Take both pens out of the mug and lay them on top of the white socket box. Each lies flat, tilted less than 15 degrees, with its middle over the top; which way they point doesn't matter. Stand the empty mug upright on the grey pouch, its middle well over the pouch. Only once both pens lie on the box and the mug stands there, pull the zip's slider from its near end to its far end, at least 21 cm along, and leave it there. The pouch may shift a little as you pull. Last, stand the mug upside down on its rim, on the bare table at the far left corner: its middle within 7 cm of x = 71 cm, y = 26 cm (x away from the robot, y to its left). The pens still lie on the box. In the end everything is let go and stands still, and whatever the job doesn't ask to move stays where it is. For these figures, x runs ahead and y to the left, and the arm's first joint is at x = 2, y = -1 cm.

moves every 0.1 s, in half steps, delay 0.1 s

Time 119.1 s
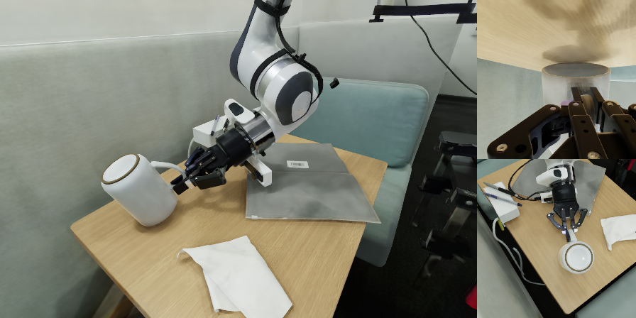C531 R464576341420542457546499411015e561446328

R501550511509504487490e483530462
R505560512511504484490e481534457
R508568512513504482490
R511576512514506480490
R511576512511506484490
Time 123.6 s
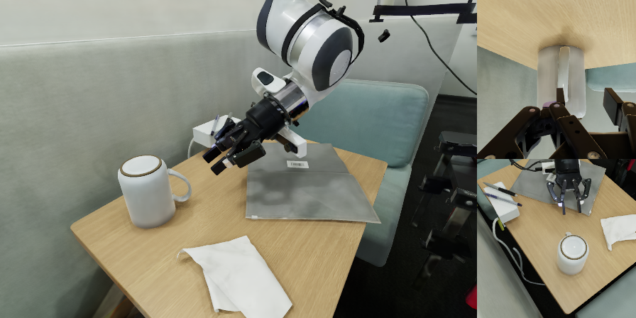C531 R482566347424553462545500410045e567430319

hold
hold
hold
hold
hold
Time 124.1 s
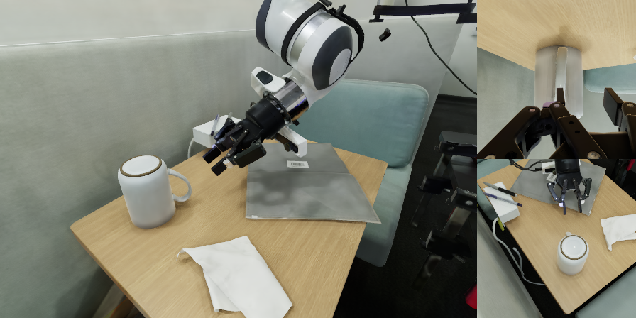C531 R482566346425553462545500411045e567430319

hold
hold
hold
hold
hold
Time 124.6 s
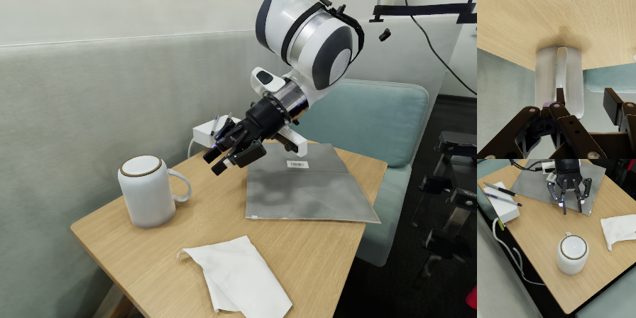C531 R482566346425553462545500411045e567430319

hold
hold
hold
hold
hold
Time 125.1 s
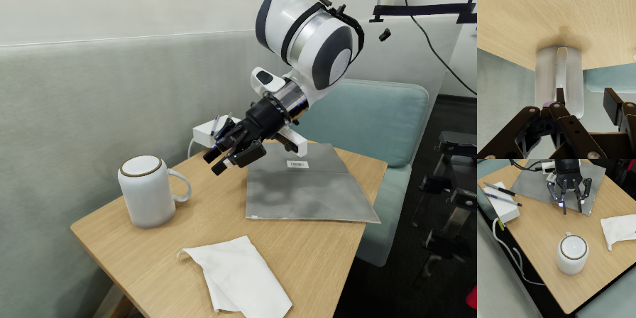C531 R482566346425553462545500411045e567430319

hold
hold
hold
hold
hold
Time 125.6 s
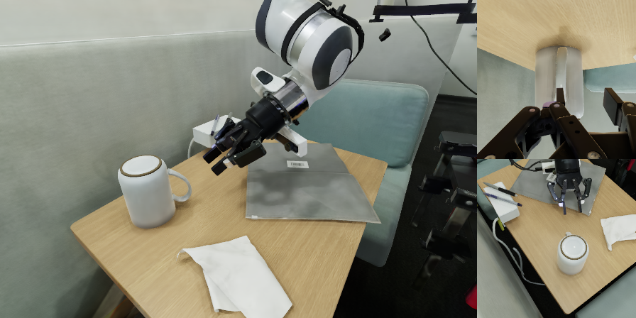C531 R482566346425553462545500411045e567430319

done
